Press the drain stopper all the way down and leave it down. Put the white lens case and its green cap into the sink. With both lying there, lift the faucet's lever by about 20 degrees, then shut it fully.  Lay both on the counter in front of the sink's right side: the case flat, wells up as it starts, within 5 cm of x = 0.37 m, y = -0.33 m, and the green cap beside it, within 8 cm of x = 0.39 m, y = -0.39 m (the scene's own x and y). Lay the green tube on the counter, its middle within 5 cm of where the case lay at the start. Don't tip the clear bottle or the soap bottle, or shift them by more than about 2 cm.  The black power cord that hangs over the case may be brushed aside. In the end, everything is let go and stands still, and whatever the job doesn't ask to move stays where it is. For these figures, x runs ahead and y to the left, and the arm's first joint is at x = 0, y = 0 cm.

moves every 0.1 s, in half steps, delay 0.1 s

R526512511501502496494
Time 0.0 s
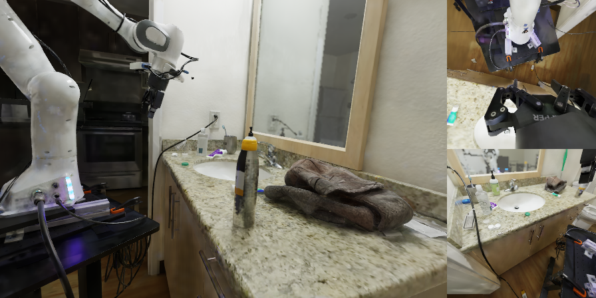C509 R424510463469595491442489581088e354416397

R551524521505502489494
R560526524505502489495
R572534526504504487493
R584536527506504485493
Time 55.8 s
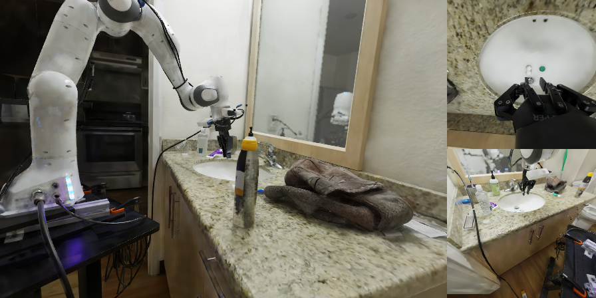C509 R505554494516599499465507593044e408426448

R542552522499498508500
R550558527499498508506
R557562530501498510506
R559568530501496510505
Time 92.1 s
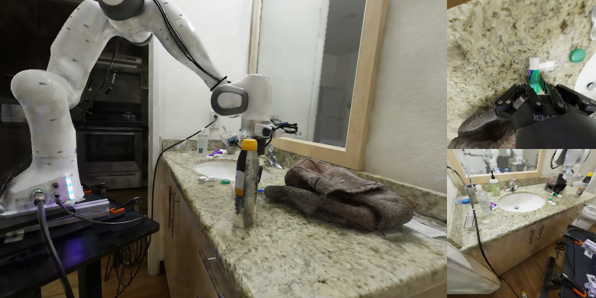C509 R525560418500600500489500599035e423431429

R470366534500520502490
R451388555500520502490
R435422572500518502490
R424458577501516504490
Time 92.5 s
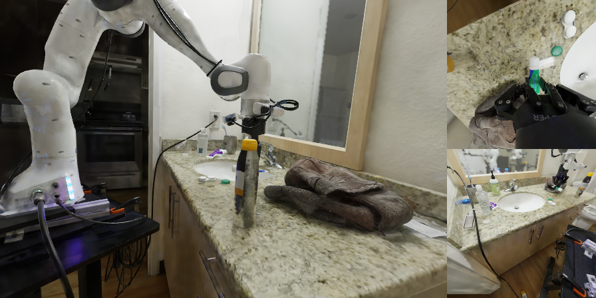C509 R523543424502600500499500600035e415425429

R435484554501510506490
R436494551499510504490
R438496551499510504490
R436494561498512502490
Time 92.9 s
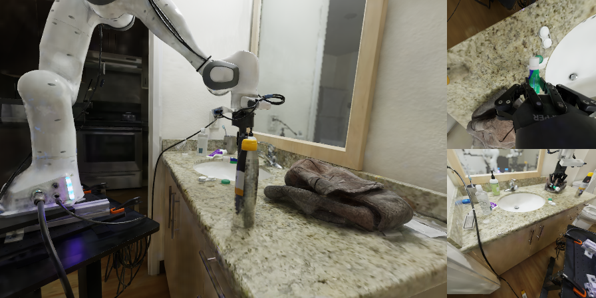C509 R515542434500600500504500600035e408421430

R450492549500508500490
R449492554500510498490
R447492558500510498490
R441492567500512500490
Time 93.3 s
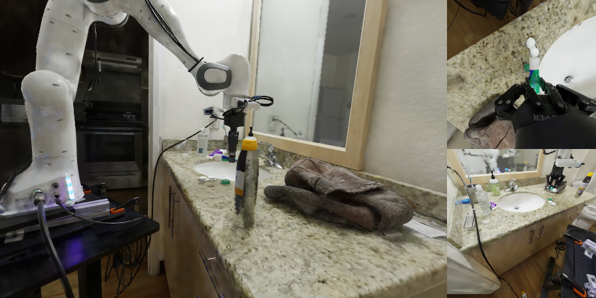C509 R507542445499600500510500599035e403419431

R451492553502508500490
R451490557502508500490
R449492558500510498490
R443492567500512498490
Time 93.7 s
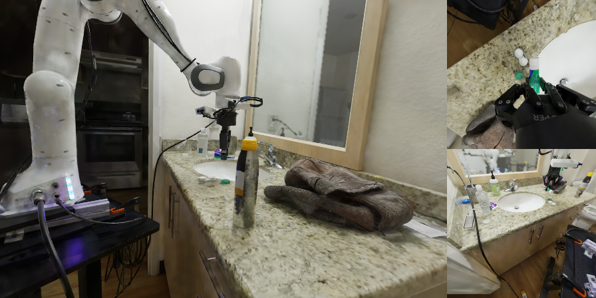C509 R501542453499600500514500599035e400417431

R453492553500510498490
R451492557502510498490
R451492557500510500490
R445492566500512500490
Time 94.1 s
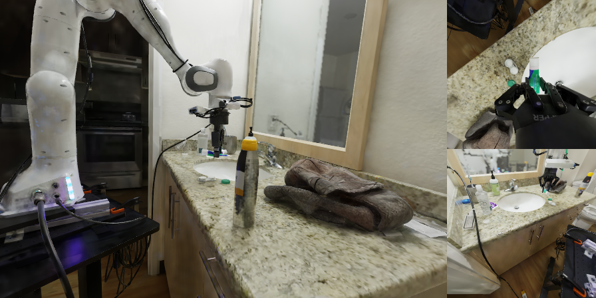C509 R493542464499600500520500598035e396416432

R457492552500508500490
R453492555500510500490
R451492557500510498490
R447494566500512498490
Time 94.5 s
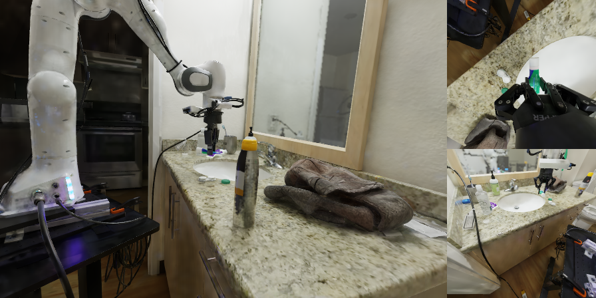C509 R488542472499600500524500597035e394415432

R457494552500510498490
R455494555500510500490
R453494557500510500490
R449492566500512500490
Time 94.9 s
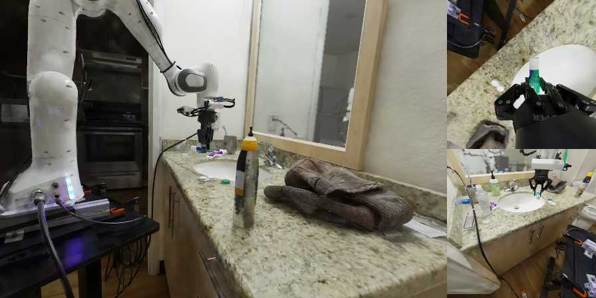C509 R481542482499600500529500596035e392415433

R459492550500510500490
R457492552500510500490
R455494555500510500490
R448494564500512500490
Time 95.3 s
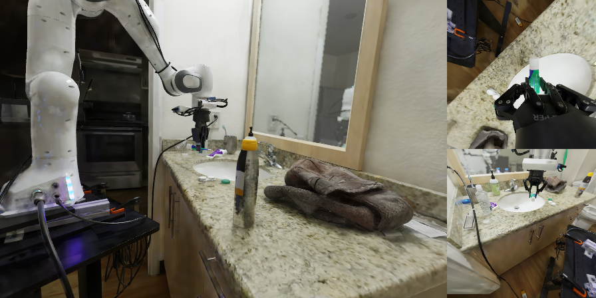C509 R474542491499600501534500594035e390415435

R459494550500508498490
R457494554500510498490
R455494557500510500490
R449494566500512500490
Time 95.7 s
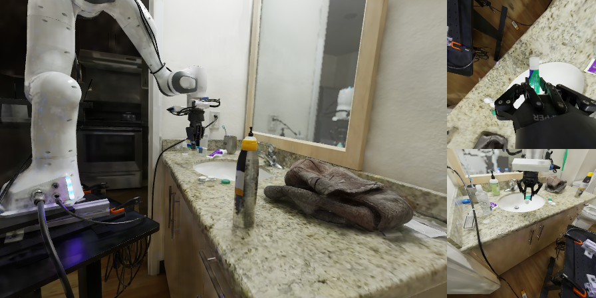C509 R466542502500600501539499592035e389415436

R461494552500510500490
R462494558500510500490
R462494562500512500490
R458494573500512500490
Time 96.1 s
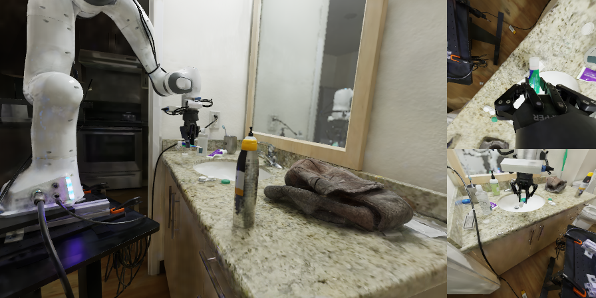C509 R460542509500600501543499590035e387415438

R470496561500510500490
R469498565498510500490
R469500569498512500490
R463502580496512501490
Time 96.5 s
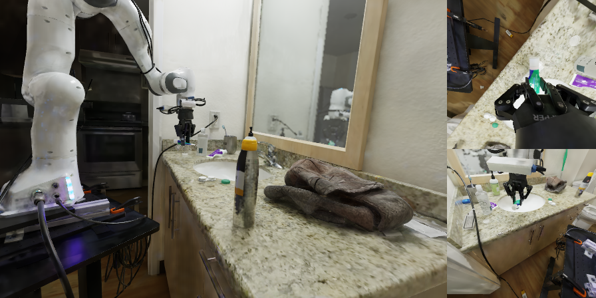C509 R452541520501600502548498588035e386415440

R473504564496510501490
R469506567496510503490
R469506569496510503490
R469504569496510503490
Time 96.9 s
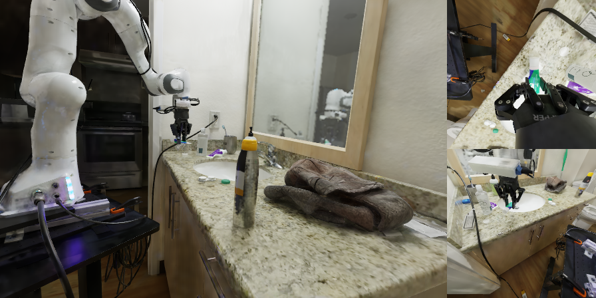C509 R447541528501600503552497585035e386416443

R462506576494512503490
R457510581494514503490
R470510561494510503490
R476522556494510503490
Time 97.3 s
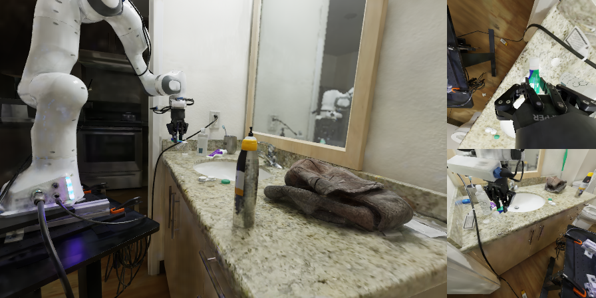C509 R439541539501600503556496582035e386417447

R481534549494510503490
R488546542494508503490
R489556538494504503490
R496560531
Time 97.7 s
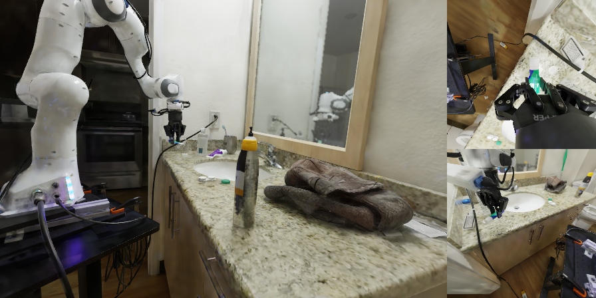C509 R435547544500600502559498580035e387420453

R504560526
R507554519
R508548517
R508534515
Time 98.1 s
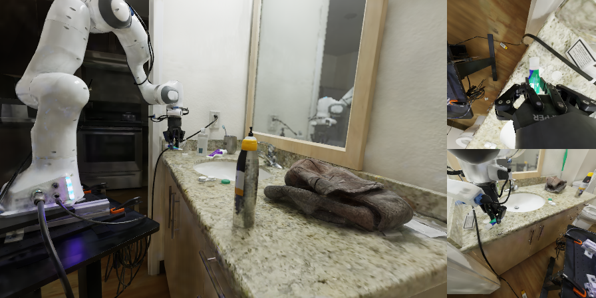C509 R435554545500600501560499580035e389422457

R508528513
R508526513
R508522513
R506524513
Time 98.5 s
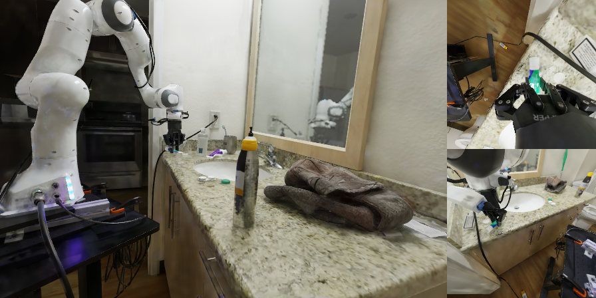C509 R435557545500600501560499580035e390424459

R506524511
R506522511
R506522511
R506522511
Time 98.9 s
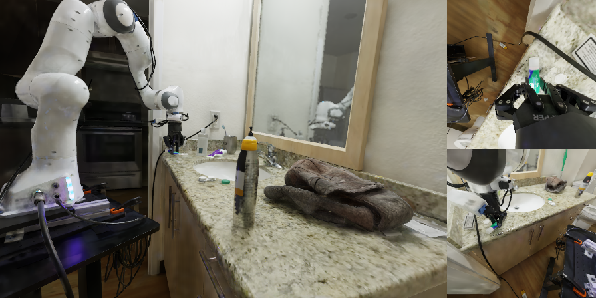C509 R435559545500600501560499580035e391424460

R506518511
R506514511
R506510511
R506508511
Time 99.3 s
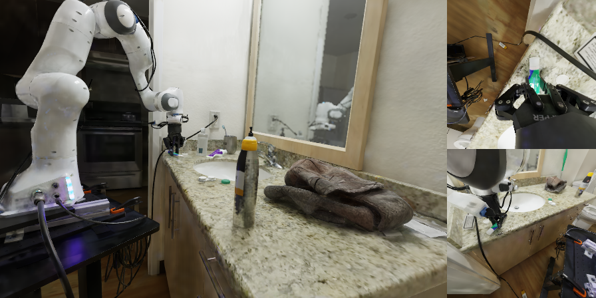C509 R435560545500600501560499580035e391425461

R505506509
R505506505
R504504501
hold
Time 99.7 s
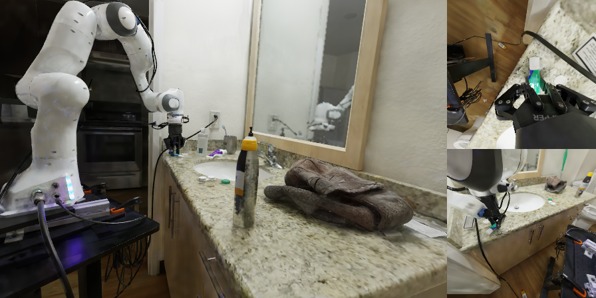C509 R436561547500600501560499580035e392426462

hold
R499500494
R499500494
R499500494
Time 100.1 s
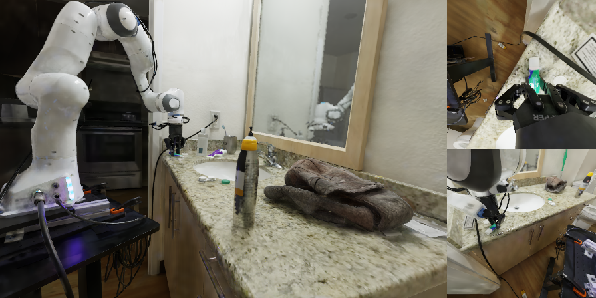C509 R436561547500600501560499580035e392426462

R499500494
R499500496
hold
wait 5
R500498498500500500524
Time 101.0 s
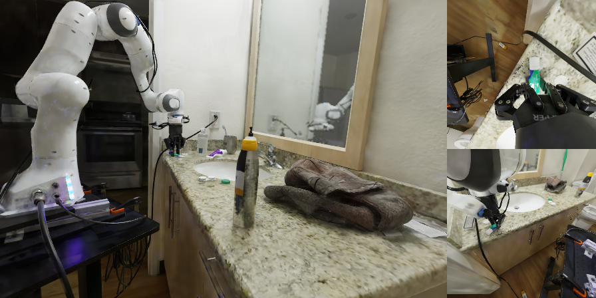C509 R436561547500600500560500580035e392426462

R500498498500500500524
R500496498500500500524
R500494500500500500517
R498456500502500500508
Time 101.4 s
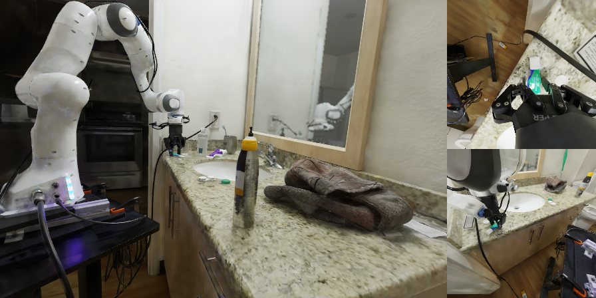C509 R436561546500600500560500580059e391426461

R498416498
R495374477
R492346455
R485340423
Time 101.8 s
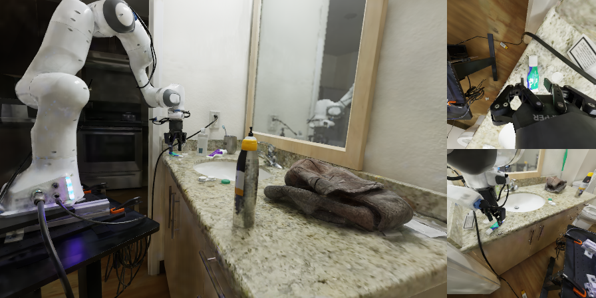C509 R436547544500600500561501580059e388421454

R477350394
R475398409
R479442434
R485478462
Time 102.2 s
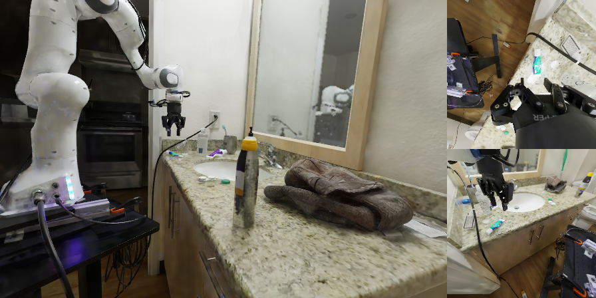C509 R435531535500600500562500579059e383415443

R491500479
R496506488
R499502494
hold
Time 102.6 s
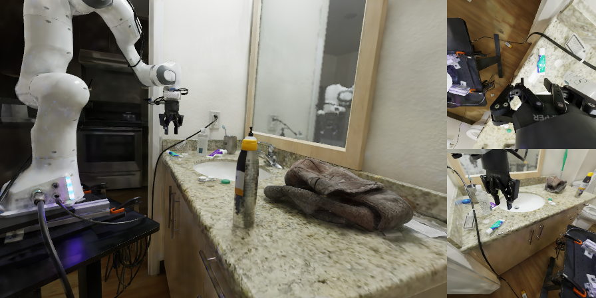C509 R433532532499600499561501579059e381414439

R502496502
R502496502
R500496502
hold
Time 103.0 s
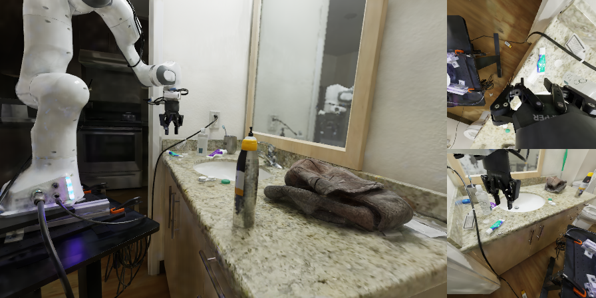C509 R434531532500600501560499580059e381414438

R496498503
hold
hold
hold
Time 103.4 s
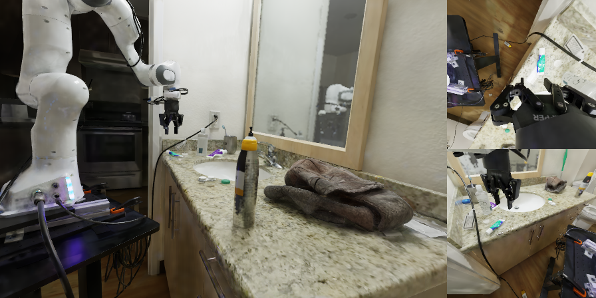C509 R434531532500600501559499580059e380414438

hold
hold
hold
hold
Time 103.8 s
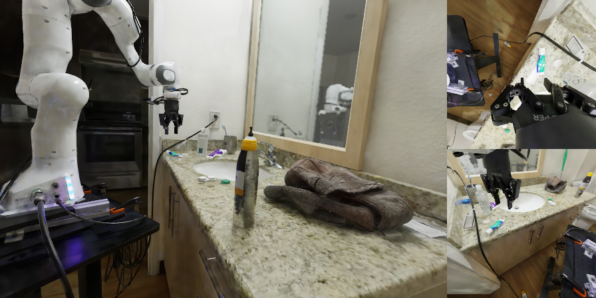C509 R434531532500600501560499580059e380414438

hold
hold
hold
hold
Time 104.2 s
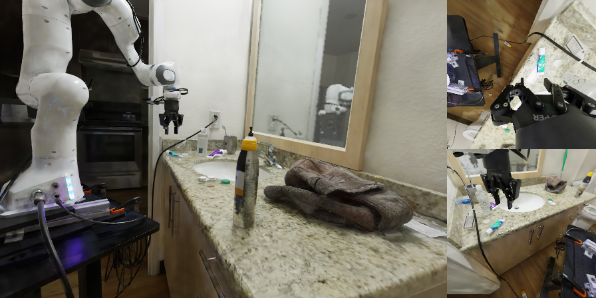C509 R434531532500600501560499580059e380414438

hold
hold
hold
hold
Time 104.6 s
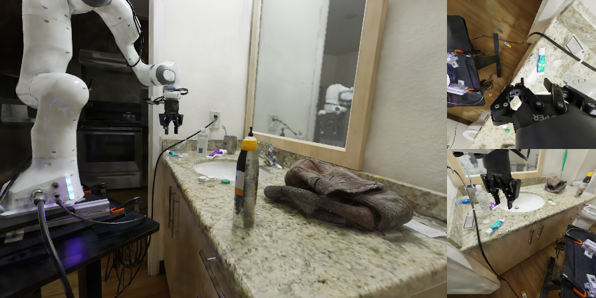C509 R434531532500600501560499580059e380414438

done
